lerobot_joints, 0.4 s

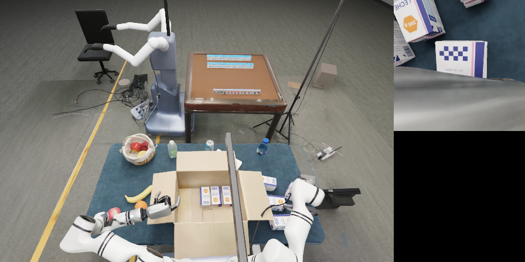R joints 64 -62 -30 -72 16 24 -35, 415 -578 125, -12 15 -98, 88 -44 -18, 60, tips -26 90 124, -43 139 142, -39 72 81, -50 83 67, -67 79 58. L joints -30 -54 -3 -88 141 90 65, 319 188 310, 80 -27 -53, -30 -95 4, 87, tips 27 74 134, 48 149 144, 39 75 76, 52 82 65, 66 79 53. Camera -119 77 1277, 66 -3 -75, -3 -100 1
{"right_j1.pos": 64.4, "right_j2.pos": -62.0, "right_j3.pos": -29.9, "right_j4.pos": -71.7, "right_j5.pos": 16.3, "right_j6.pos": 23.6, "right_j7.pos": -34.7, "right_grip.pos": 57, "right_thumb_x.pos": -26.2, "right_thumb_y.pos": 90.0, "right_thumb_z.pos": 123.8, "right_index_x.pos": -42.6, "right_index_y.pos": 138.7, "right_index_z.pos": 141.7, "right_middle_x.pos": -39.5, "right_middle_y.pos": 72.3, "right_middle_z.pos": 81.3, "right_ring_x.pos": -50.4, "right_ring_y.pos": 82.6, "right_ring_z.pos": 66.7, "right_little_x.pos": -66.5, "right_little_y.pos": 78.6, "right_little_z.pos": 58.2, "left_j1.pos": -30.2, "left_j2.pos": -53.8, "left_j3.pos": -3.3, "left_j4.pos": -87.5, "left_j5.pos": 140.7, "left_j6.pos": 90.4, "left_j7.pos": 65.1, "left_grip.pos": 84, "left_thumb_x.pos": 26.6, "left_thumb_y.pos": 73.8, "left_thumb_z.pos": 133.8, "left_index_x.pos": 47.6, "left_index_y.pos": 148.9, "left_index_z.pos": 144.4, "left_middle_x.pos": 38.7, "left_middle_y.pos": 74.5, "left_middle_z.pos": 75.7, "left_ring_x.pos": 52.5, "left_ring_y.pos": 82.2, "left_ring_z.pos": 64.7, "left_little_x.pos": 65.9, "left_little_y.pos": 79.2, "left_little_z.pos": 53.0}

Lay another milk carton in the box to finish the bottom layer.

{"right_j1.pos": 73.9, "right_j2.pos": -43.1, "right_j3.pos": -27.4, "right_j4.pos": -93.7, "right_j5.pos": 5.1, "right_j6.pos": 25.7, "right_j7.pos": -38.0, "right_grip.pos": 12, "right_thumb_x.pos": -26.2, "right_thumb_y.pos": 90.0, "right_thumb_z.pos": 123.8, "right_index_x.pos": -42.6, "right_index_y.pos": 138.7, "right_index_z.pos": 141.7, "right_middle_x.pos": -39.5, "right_middle_y.pos": 72.3, "right_middle_z.pos": 81.3, "right_ring_x.pos": -50.4, "right_ring_y.pos": 82.6, "right_ring_z.pos": 66.7, "right_little_x.pos": -66.5, "right_little_y.pos": 78.6, "right_little_z.pos": 58.2, "left_j1.pos": -30.2, "left_j2.pos": -53.8, "left_j3.pos": -3.3, "left_j4.pos": -87.5, "left_j5.pos": 140.7, "left_j6.pos": 90.4, "left_j7.pos": 65.1, "left_grip.pos": 90, "left_thumb_x.pos": 26.5, "left_thumb_y.pos": 74.6, "left_thumb_z.pos": 133.4, "left_index_x.pos": 47.6, "left_index_y.pos": 148.7, "left_index_z.pos": 144.4, "left_middle_x.pos": 38.7, "left_middle_y.pos": 74.5, "left_middle_z.pos": 75.7, "left_ring_x.pos": 52.5, "left_ring_y.pos": 82.2, "left_ring_z.pos": 64.7, "left_little_x.pos": 65.9, "left_little_y.pos": 79.2, "left_little_z.pos": 53.0}
